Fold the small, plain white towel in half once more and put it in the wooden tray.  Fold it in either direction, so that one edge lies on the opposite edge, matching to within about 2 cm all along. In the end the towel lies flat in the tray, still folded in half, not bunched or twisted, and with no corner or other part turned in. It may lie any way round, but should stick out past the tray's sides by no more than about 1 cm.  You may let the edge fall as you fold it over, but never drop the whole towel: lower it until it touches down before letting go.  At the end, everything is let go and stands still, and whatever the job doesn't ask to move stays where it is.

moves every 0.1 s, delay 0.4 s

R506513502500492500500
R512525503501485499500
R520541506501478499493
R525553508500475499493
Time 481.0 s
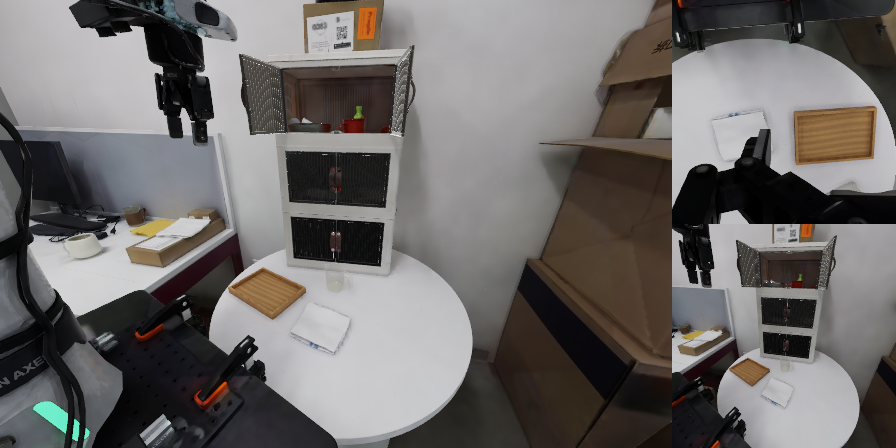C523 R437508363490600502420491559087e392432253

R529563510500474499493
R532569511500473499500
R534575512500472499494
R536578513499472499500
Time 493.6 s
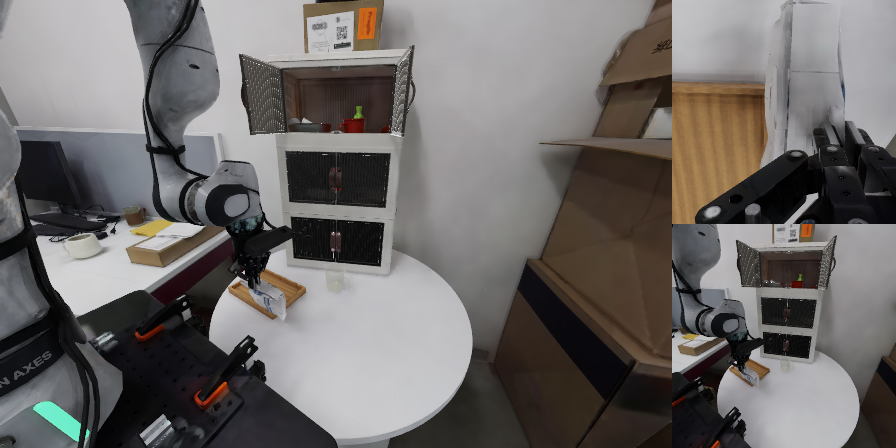C523 R443605390501600500447501415009e431440349

R468526532
R478526535
R494523536499503501491
R505520536498503501491
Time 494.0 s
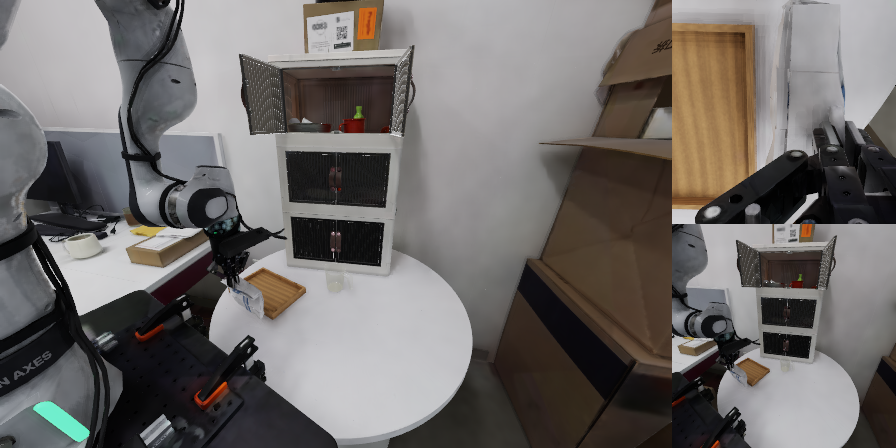C523 R425609396501600501446501416009e421444355

R514516535498503501491
R519513534498502501491
R521514532
R521516531
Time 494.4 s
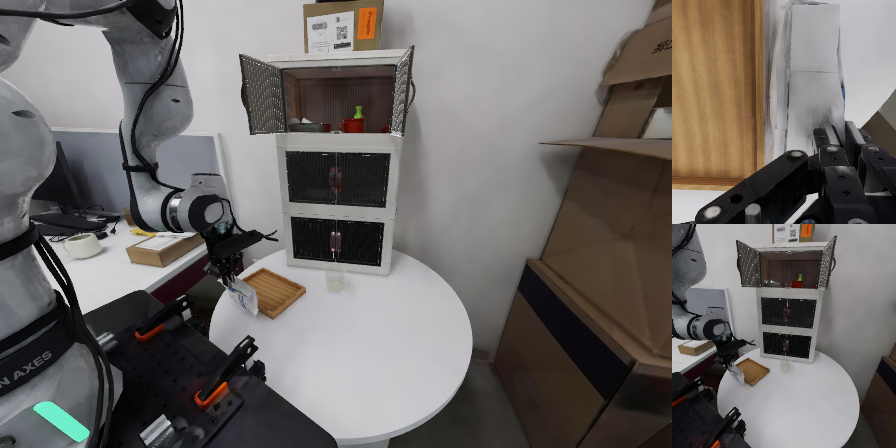C523 R419615406501600502446502416009e417451361

R520520528
R519523526
R517526524498499502491
R516528523498499502491
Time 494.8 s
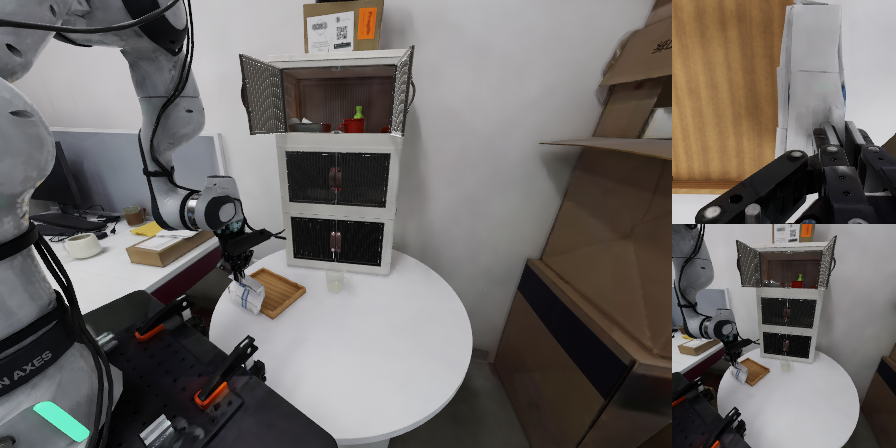C523 R424619416502600502444503417009e418456364

R516526523498498502491
R516523524498498502491
R517517525498498502491
R518512526
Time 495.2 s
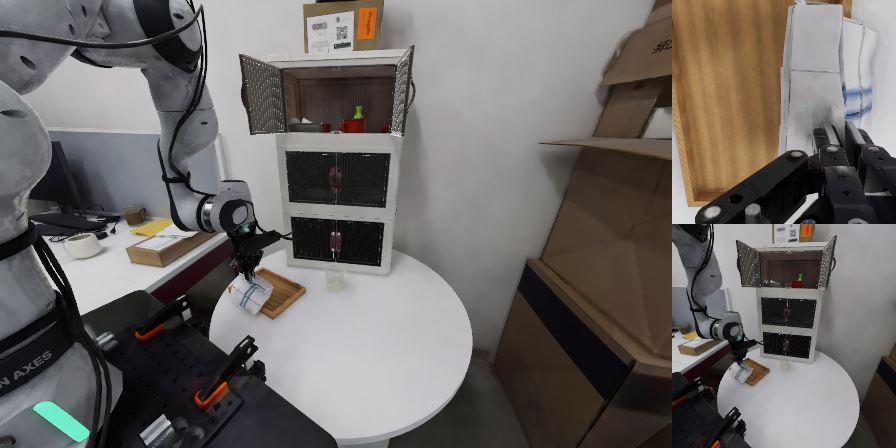C523 R429624424502600502443502418009e421463368

R518507526
R518504526
R517502524
R516501523
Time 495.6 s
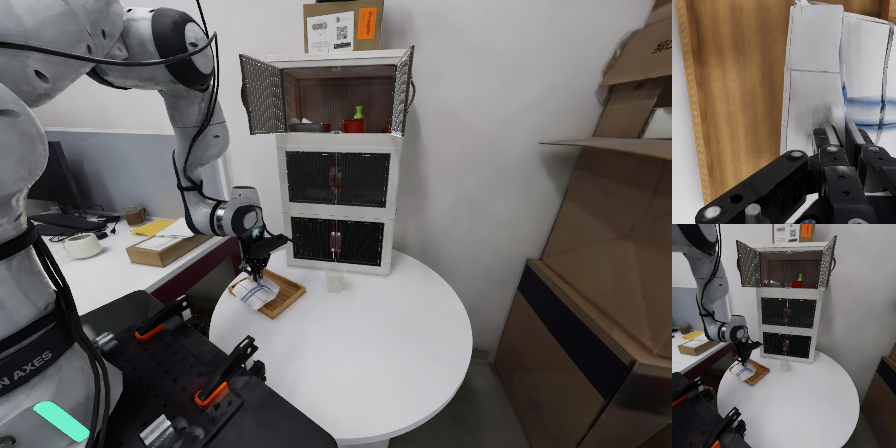C523 R433630430502600502443502418009e423470371

R508501511
R500500499
R492502488498499502491
R488503482498499502491
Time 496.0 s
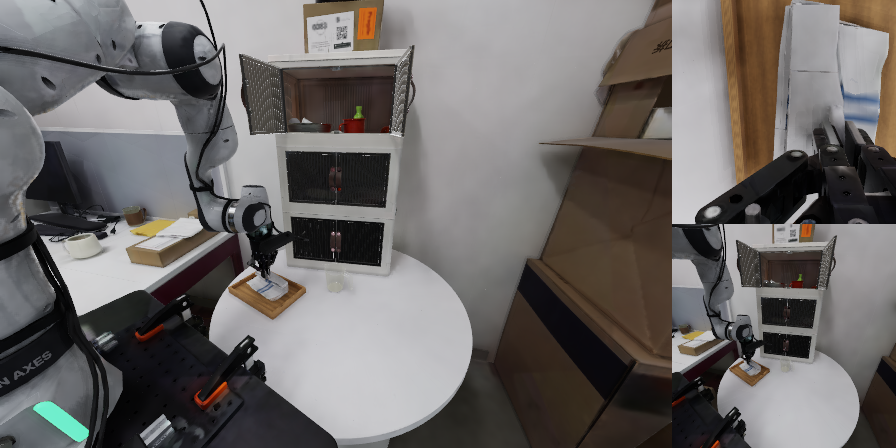C523 R438630437502600502443502418009e426474372

R485505480
R484506479
R485506480
R486507481
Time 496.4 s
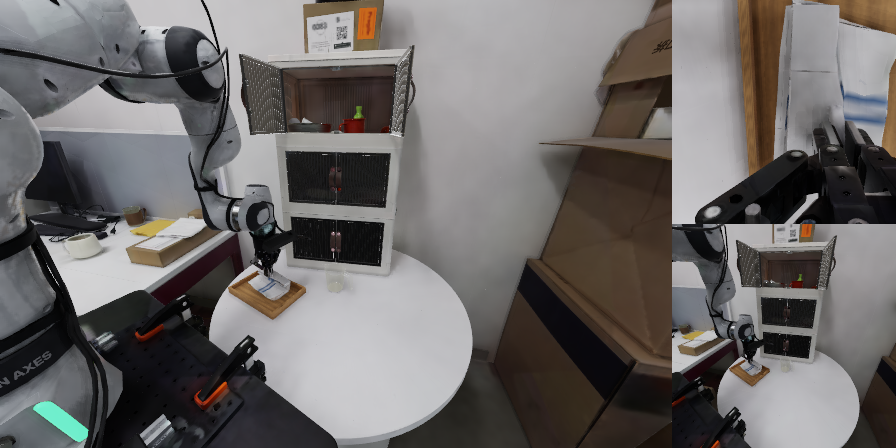C523 R439631438502600501444502417009e426475372

R487508483
R488509485
R489509487
R490509489
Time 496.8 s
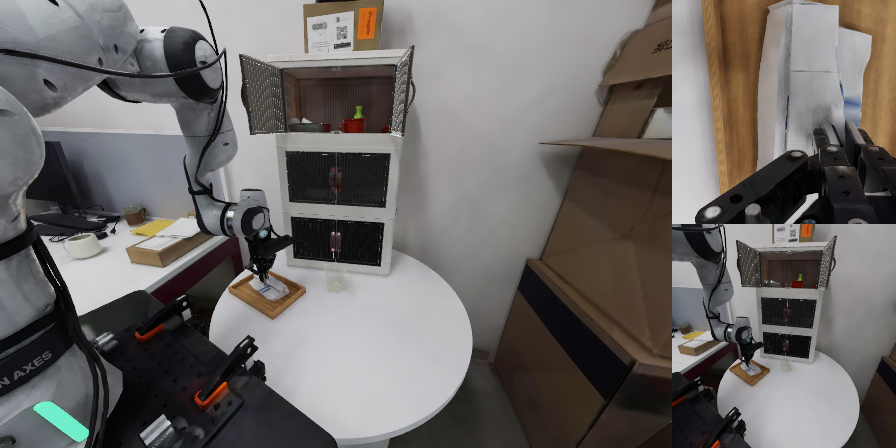C523 R436633433502600500445501417009e425475372

R492506492
R494503494
R495501495
R495501495
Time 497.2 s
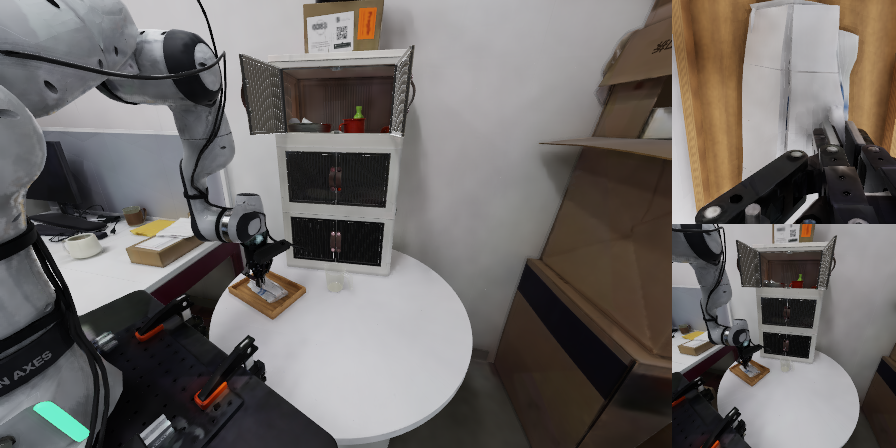C523 R434636430501600500445501417009e424475372

R495501495
R495501495
R496501496
R497500497
R498500498
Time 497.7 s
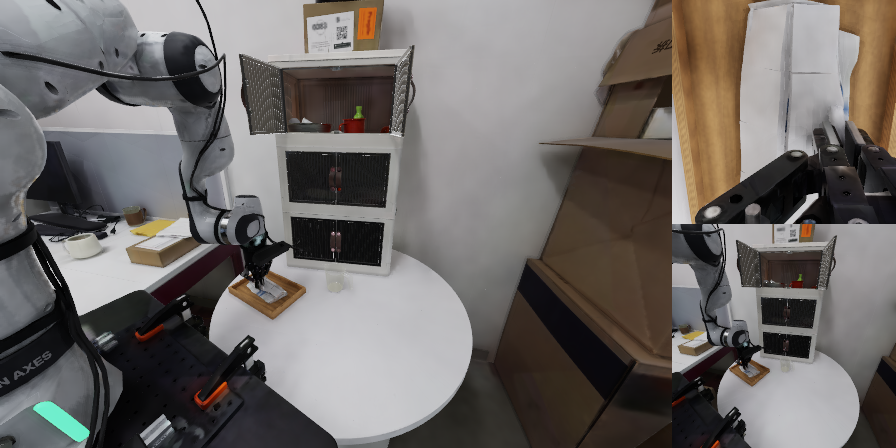C523 R433637429502600500445501417009e424476373

hold
hold
hold
hold
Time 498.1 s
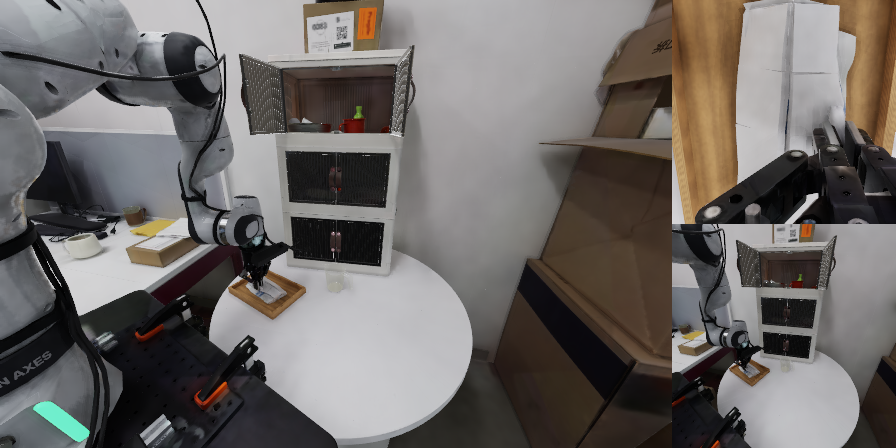C523 R432637428501600500445501417009e424476373

hold
hold
hold
R500499500500499500516
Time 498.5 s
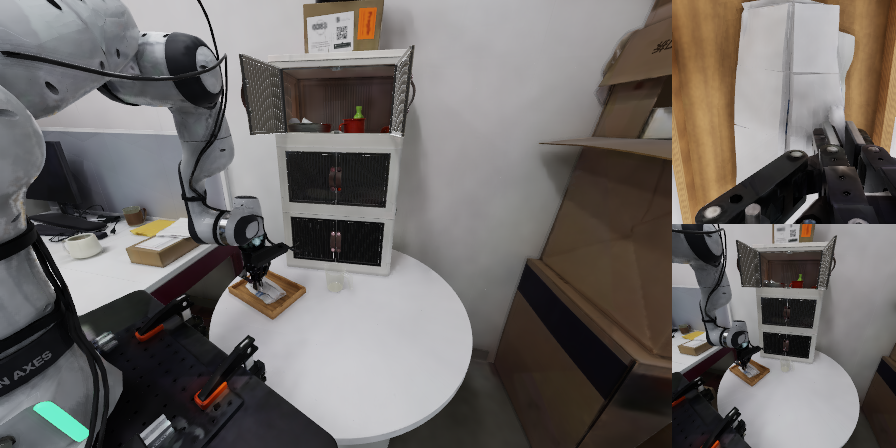C523 R432637428500600500444500417009e425476373

R500499500500499500516
R500499500500499500515
R501499501500499500506
R501498501
R501498501
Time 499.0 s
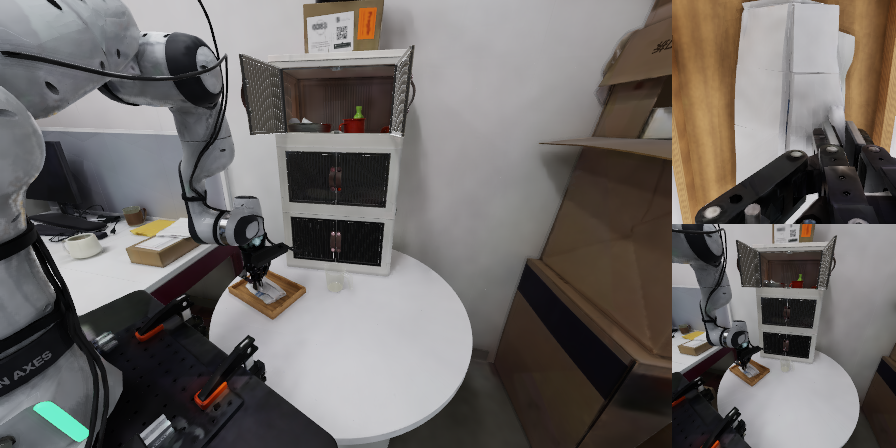C523 R432637428500600500444500417013e425476372

R501498501
R501498501
R501499501
hold
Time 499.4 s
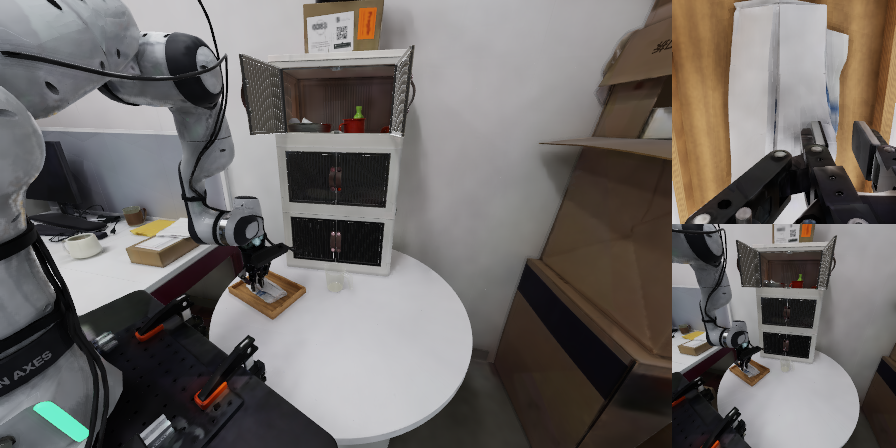C523 R432637428500600500444500417024e425476372

hold
R501490501
R501481500
R501469500500501500506
R501459497499500500506
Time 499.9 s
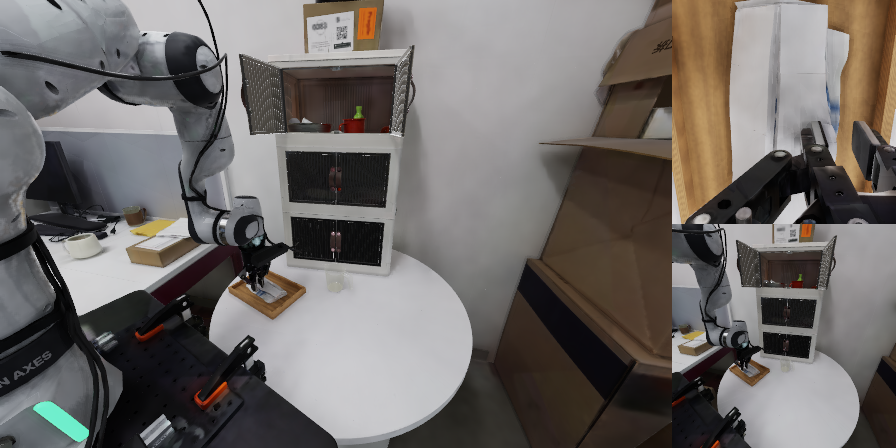C523 R432637428500600500445500417024e425476372

R500451495499500500511
R500447493498500500507
R500446491498500500513
R500446490498500500508
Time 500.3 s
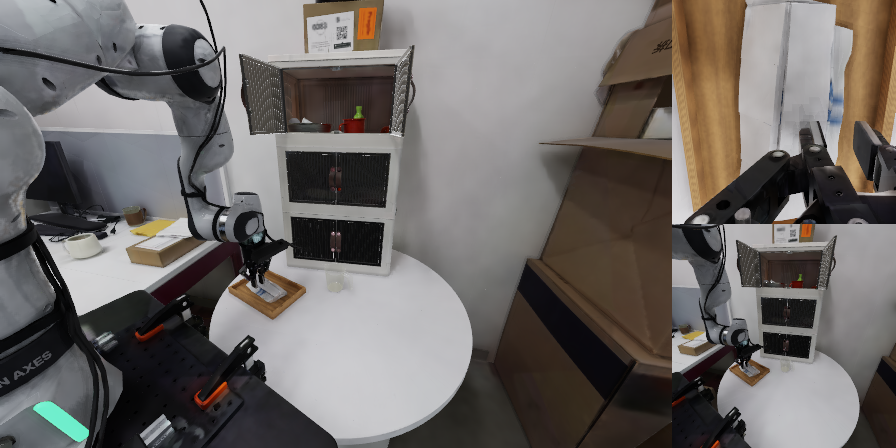C523 R432633430500600501445501417028e425472371

R500447490498500500512
R500449490498500500507
R500463490498500500505
R500478490
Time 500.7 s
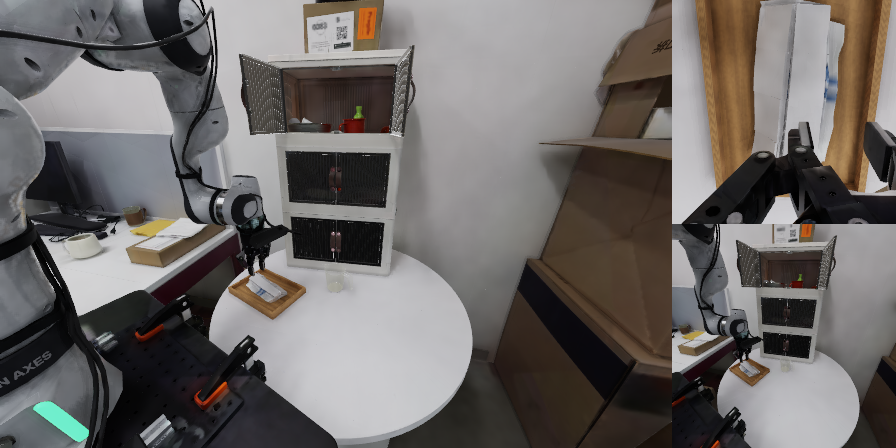C523 R432619431500600502445502417042e424462367

R500491491
R500498492
R500500494
R501500497
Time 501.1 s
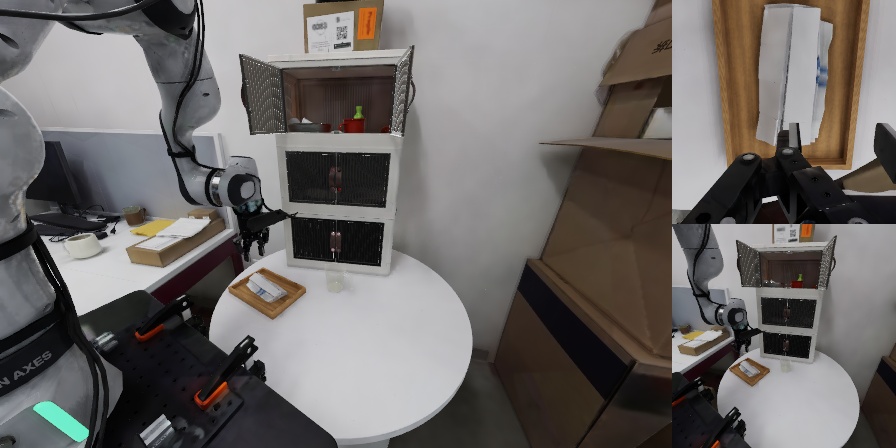C523 R432606430499600502444501417052e424452361

R501499498
hold
hold
hold
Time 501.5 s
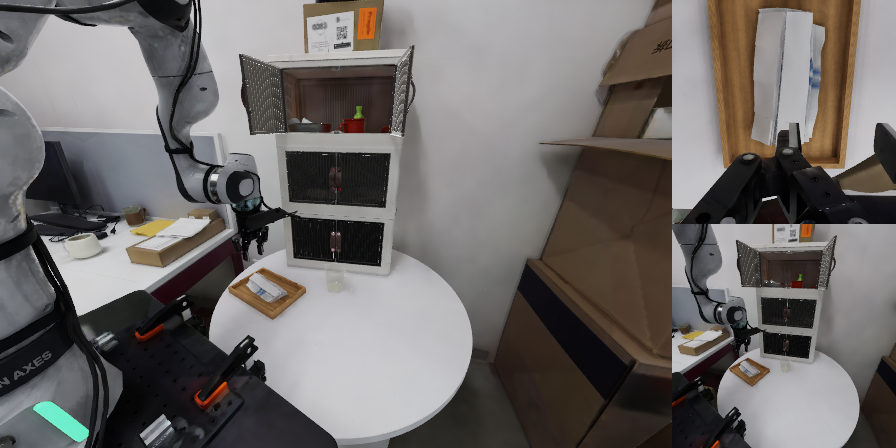C523 R432605428499600501444501417052e424450359

hold
hold
hold
hold
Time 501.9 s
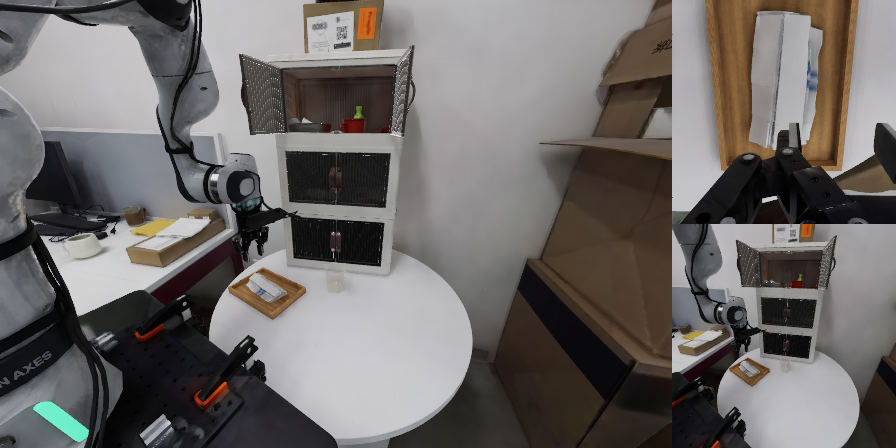C523 R432605428499600500445500417052e424450359

hold
hold
hold
hold
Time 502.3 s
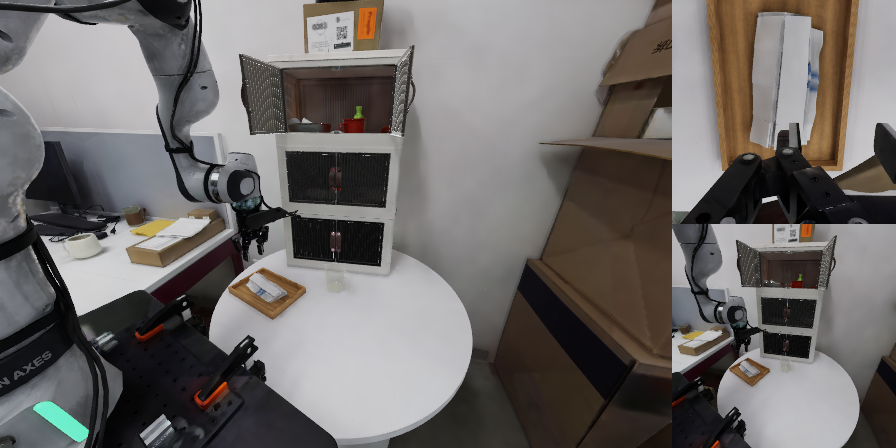C523 R432604428500600500445500417052e424449359

hold
hold
hold
hold
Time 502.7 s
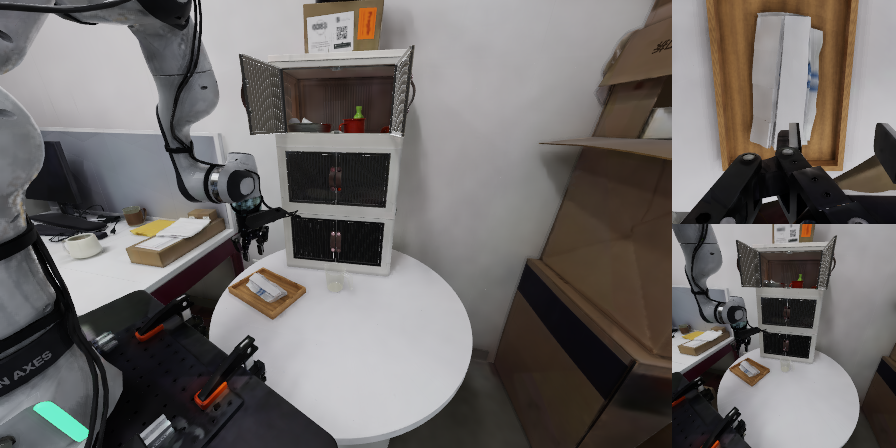C523 R432604428500600500444500417052e424449359

hold
hold
hold
hold
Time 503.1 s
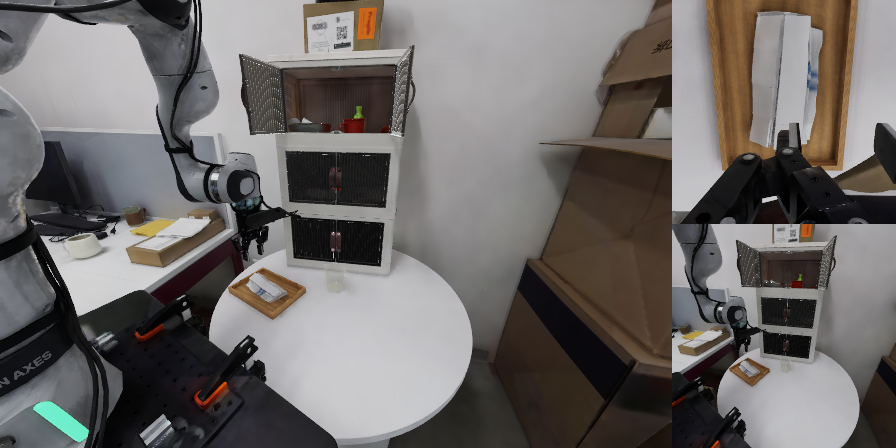C523 R432604428500600500444500417052e424449359

done
